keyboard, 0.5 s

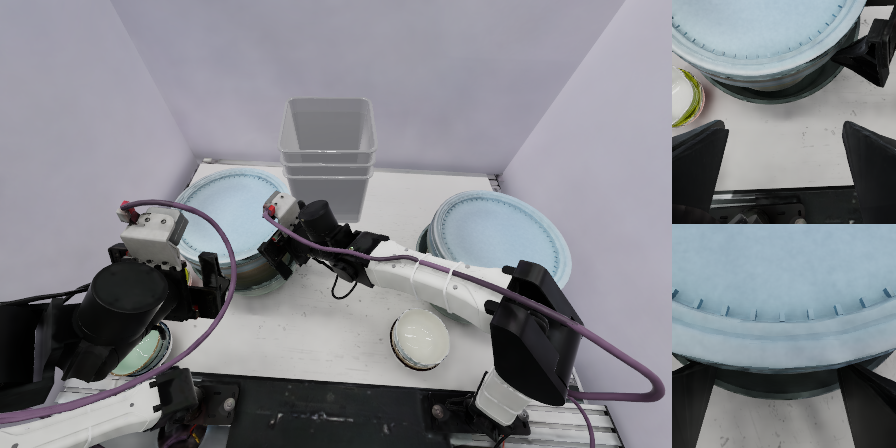R -119 543 323, -77 47 43, 50 1 87, 85. L -223 413 186, 9 53 84, 99 0 -10, 84. Camera 711, 1 81 58, 100 -1 0

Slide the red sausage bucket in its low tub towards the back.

R> f2 x1
